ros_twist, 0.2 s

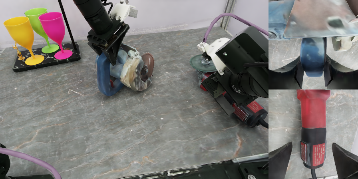R 197 -257 88, 73 -13 -67, 30 -82 49, 80. L 340 82 133, 21 -32 -92, -73 -68 7, 35. Camera -144 24 441, 73 -2 -68, -6 -100 -4

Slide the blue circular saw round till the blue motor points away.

right_twist: {linear: {x: 0.000, y: 0.000, z: 0.000}, angular: {x: 0.00, y: 0.00, z: 0.00}}
right_gripper: {position: 0.080}
left_twist: {linear: {x: -0.012, y: 0.047, z: 0.000}, angular: {x: -0.01, y: 0.00, z: -0.45}}
left_gripper: {position: 0.000}
